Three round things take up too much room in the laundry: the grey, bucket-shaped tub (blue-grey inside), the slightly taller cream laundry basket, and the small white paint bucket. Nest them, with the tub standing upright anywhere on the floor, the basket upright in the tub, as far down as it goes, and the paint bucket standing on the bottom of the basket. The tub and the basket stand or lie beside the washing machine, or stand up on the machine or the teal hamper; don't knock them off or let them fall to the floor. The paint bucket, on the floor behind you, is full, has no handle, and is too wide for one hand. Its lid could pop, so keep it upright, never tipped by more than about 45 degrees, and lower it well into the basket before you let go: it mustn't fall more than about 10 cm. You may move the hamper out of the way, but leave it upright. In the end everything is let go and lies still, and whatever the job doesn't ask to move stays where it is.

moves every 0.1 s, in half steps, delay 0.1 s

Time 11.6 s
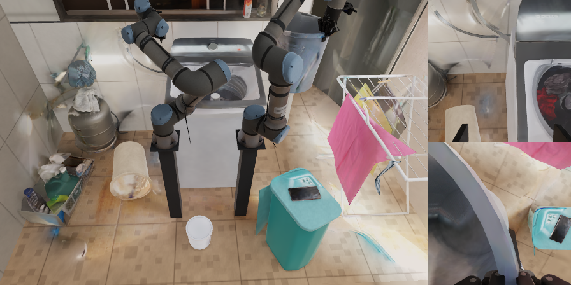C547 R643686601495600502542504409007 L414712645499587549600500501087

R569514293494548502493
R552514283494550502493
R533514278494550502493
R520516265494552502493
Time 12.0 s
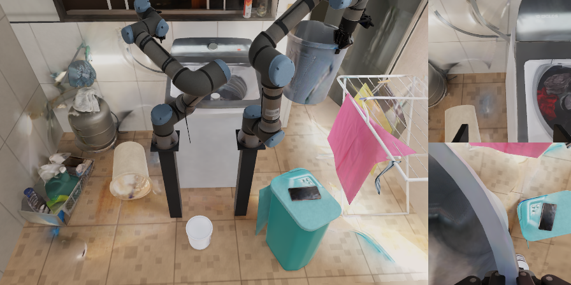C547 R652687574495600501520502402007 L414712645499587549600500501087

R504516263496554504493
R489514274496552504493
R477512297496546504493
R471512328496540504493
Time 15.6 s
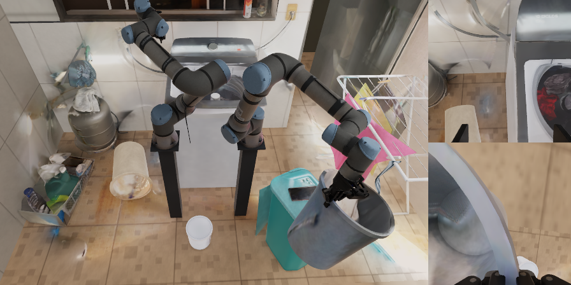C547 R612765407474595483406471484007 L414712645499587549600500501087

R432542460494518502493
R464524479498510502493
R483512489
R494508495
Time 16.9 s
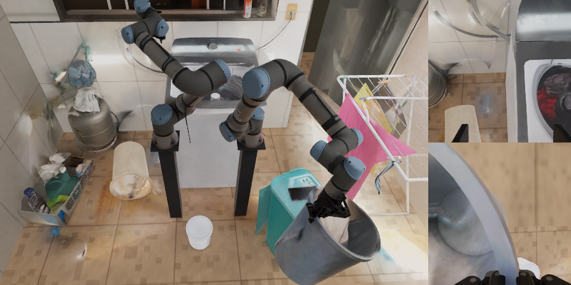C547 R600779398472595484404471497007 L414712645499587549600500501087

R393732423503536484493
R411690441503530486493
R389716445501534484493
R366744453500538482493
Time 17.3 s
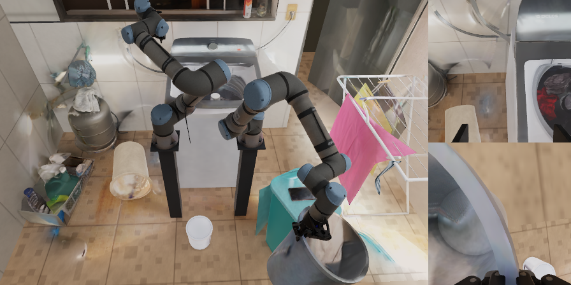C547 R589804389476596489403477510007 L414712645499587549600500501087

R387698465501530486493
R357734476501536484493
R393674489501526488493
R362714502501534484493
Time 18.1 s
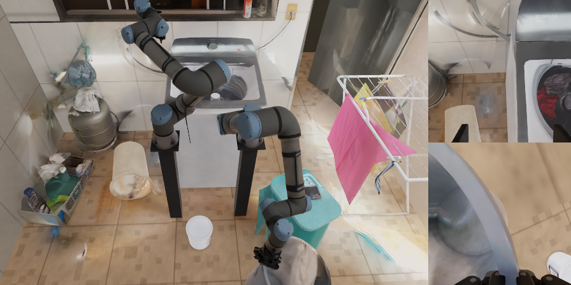C547 R556857386486599494408489538007 L414712645499587549600500501087

R353706571497534484493
R334732602496540482493
R365688590497534484493
R352706621496538482493
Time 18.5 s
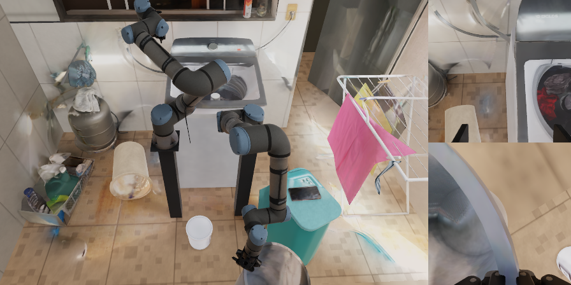C547 R537883395492600495414496551007 L414712645499587549600500501087

R396648595497528486493
R384666624495532484493
R380676653495536484493
R404642629495530486493
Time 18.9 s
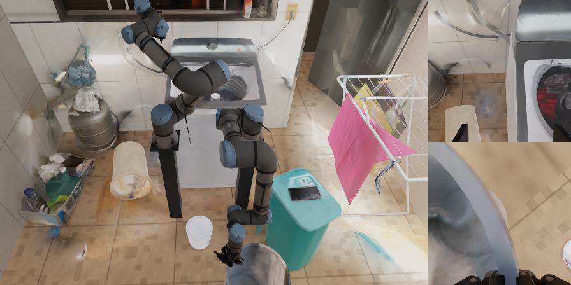C547 R522903408497600494422502562007 L414712645499587549600500501087

R405646653495532486493
R414640664495534484493
R419638679493534485493
R429628681493534485493
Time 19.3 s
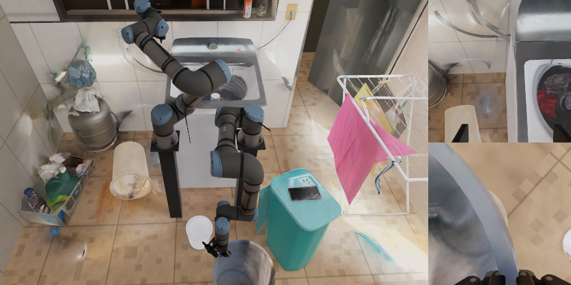C547 R510921427502600492432507573007 L414712645499587549600500501087

R444610667493530487493
R460586640495526488493
R475560605495518492493
R486536567498512494493
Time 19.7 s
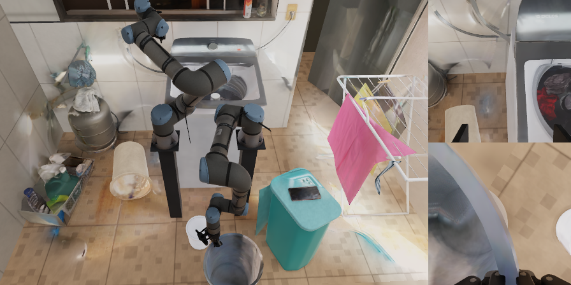C547 R503934446506599489442512580007 L414712645499587549600500501087

R495518539498506496493
R500508520
R501502510
R502500504
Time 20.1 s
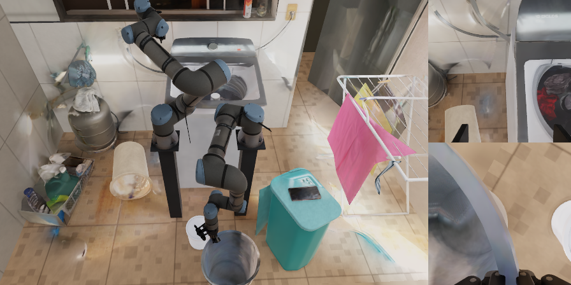C547 R503937450507599488444514582007 L414712645499587549600500501087

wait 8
R500502500
R500504500
R500506500
R500508500
R500508500
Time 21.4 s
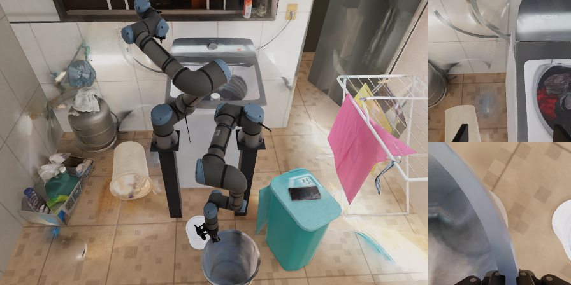C547 R503937451507599488444514582007 L414712645499587549600500501087

R500508500
R500510500
R500510502502500498493
R500510502
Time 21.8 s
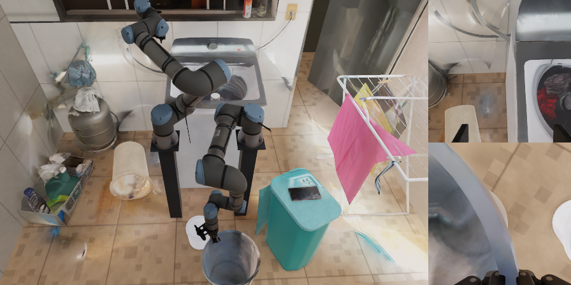C547 R503938450507599488444514582007 L414712645499587549600500501087

R500510502
R500510502
R500510502
R500510502
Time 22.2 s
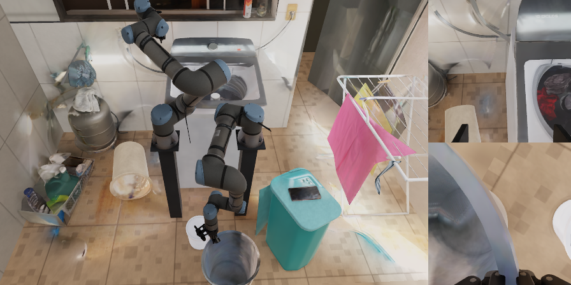C547 R503939450508599488444514582007 L414712645499587549600500501087

R500510502
R500510502
R500510504
R500510504
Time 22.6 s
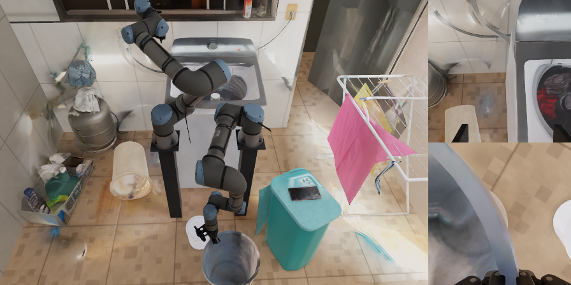C547 R503940450508599488444514582007 L414712645499587549600500501087

R500510504
R500510502
R500510502
R500510502
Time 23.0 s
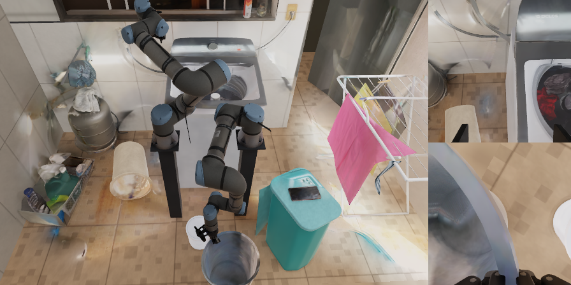C547 R503941450508599488444514582007 L414712645499587549600500501087

R500510502
R500510502
R500510502
R500510502
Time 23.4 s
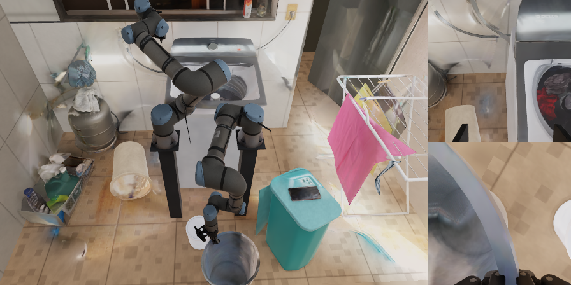C547 R503942450508599488444514582007 L414712645499587549600500501087

R500510502
R500510502
R500510502
R500510502
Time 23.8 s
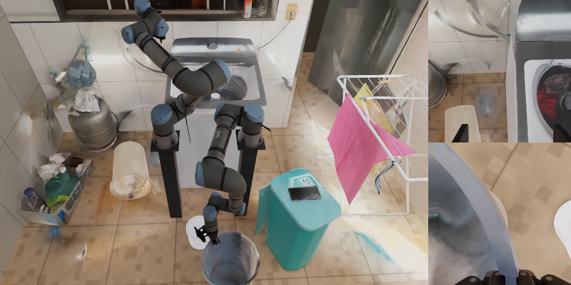C547 R503943450508599488444514582007 L414712645499587549600500501087

R500510502
R500510504
R500510504
R500510504
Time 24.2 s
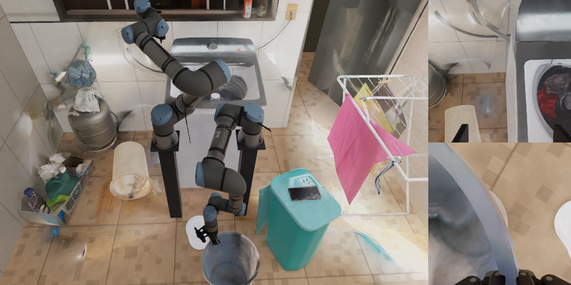C547 R503944450508599488444514582007 L414712645499587549600500501087

R500510502
R500510502
R500510502
R500510502
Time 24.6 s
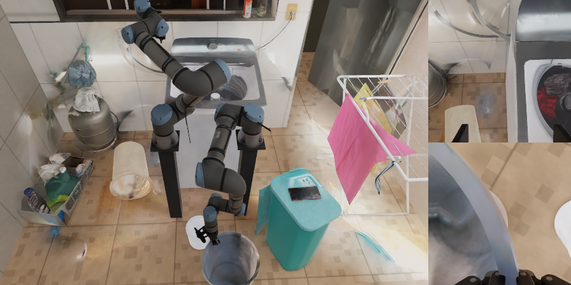C547 R503945450508599488444514582007 L414712645499587549600500501087

R500508502
R500508502
R500508502
R500510502
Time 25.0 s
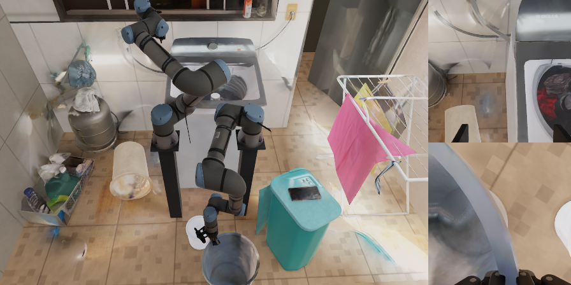C547 R503946450508599488444514582007 L414712645499587549600500501087

R500510504
R500510504
R500510504
R500510502
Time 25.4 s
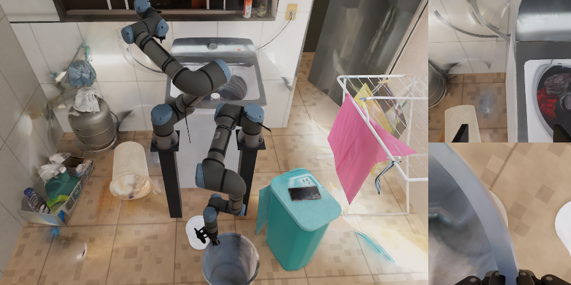C547 R503947450508599488444514582007 L414712645499587549600500501087

R500510502
R500510502
R500500500
R500500500
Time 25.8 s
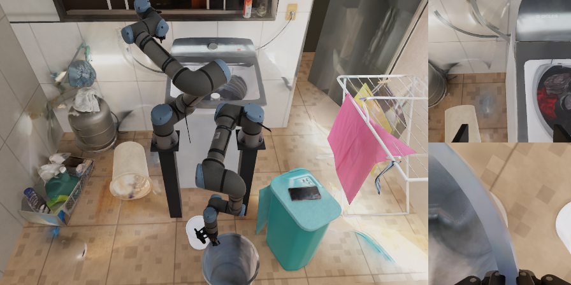C547 R503947450508599488444515582007 L414712645499587549600500501087

hold
hold
hold
hold
hold
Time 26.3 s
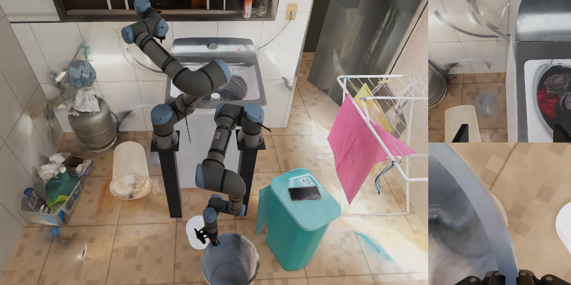C547 R503947450508599488444514582007 L414712645499587549600500501087

hold
hold
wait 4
R500500500498500500532
R500500500498500500532
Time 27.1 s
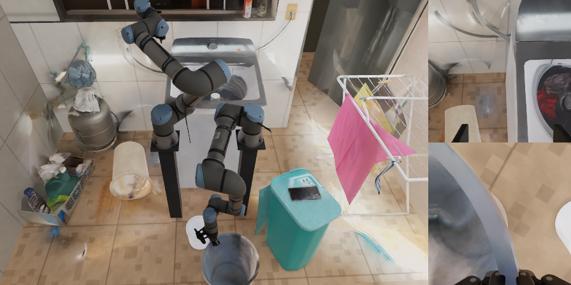C547 R503947450508599489444514582007 L414712645499587549600500501087

R500500500498500500532
R500502502500500500532
R500502504500500500527
R501504506502500500512
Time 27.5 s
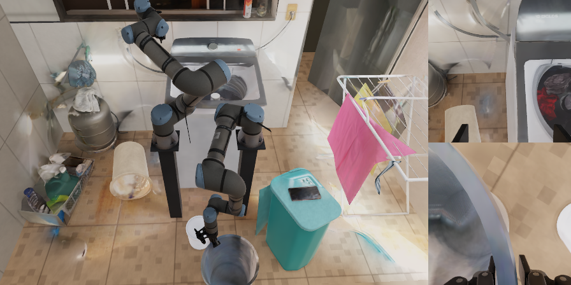C547 R503947449508599487444515582039 L414712645499587549600500501087

R501504506
R500502504
hold
hold
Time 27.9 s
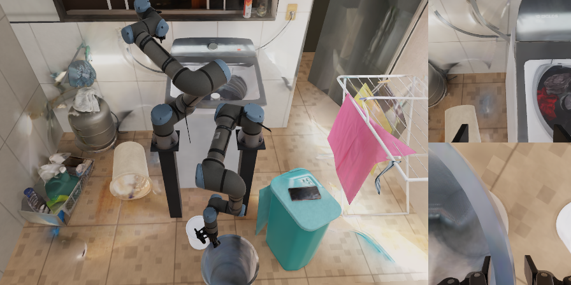C547 R503947450508599488444515582039 L414712645499587549600500501087

hold
hold
hold
R500450498
R500400498
